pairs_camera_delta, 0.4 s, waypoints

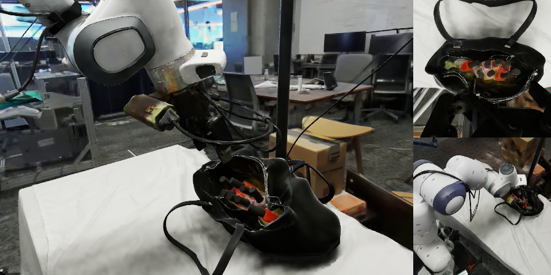R 18 35 589, 37 79 49, -54 -24 80, 86. Camera 421, -4 -95 -31

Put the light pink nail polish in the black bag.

done
